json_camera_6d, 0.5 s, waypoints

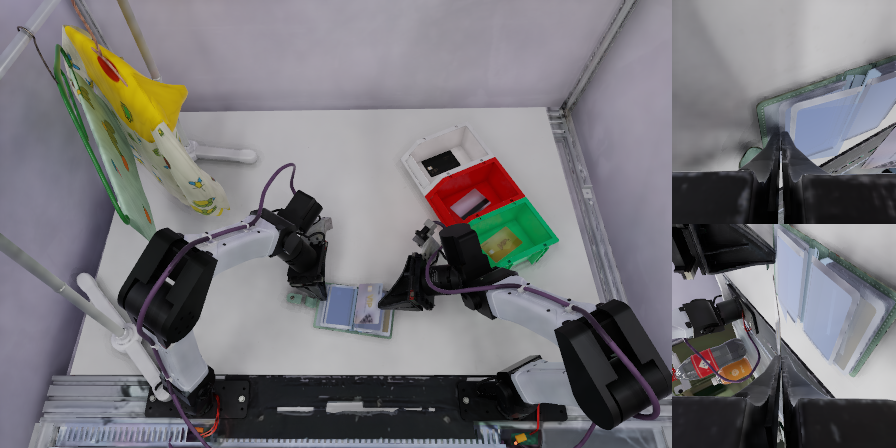R 98 155 933, -83 15 54, 54 46 70, 1. L -29 148 1005, 46 49 74, 87 -10 -48, 0. Camera 972, -3 -48 -88
{"right": {"position": [0.098, 0.155, 0.933], "rotation": [0.147, -0.875, 0.462, 0.542, 0.462, 0.702], "gripper": 0.001}, "left": {"position": [-0.029, 0.148, 1.005], "rotation": [0.160, -0.868, 0.470, 0.873, -0.098, -0.477], "gripper": 0.000}}

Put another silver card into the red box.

{"right": {"position": [0.095, 0.151, 0.932], "rotation": [0.138, -0.873, 0.468, 0.540, 0.462, 0.704], "gripper": 0.000}, "left": {"position": [-0.026, 0.150, 1.008], "rotation": [0.165, -0.867, 0.470, 0.870, -0.097, -0.484], "gripper": 0.000}}
